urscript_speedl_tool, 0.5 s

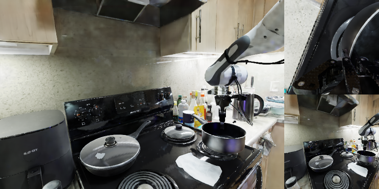R 420 321 716, -6 99 -14, -48 -15 -86, 8. Camera 409, -1 17 99, 100 6 0

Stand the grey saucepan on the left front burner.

speedl(in_tool([-0.045, 0.131, 0.018, 0.00, -0.03, 0.24]), a=5)
rq_move(255)
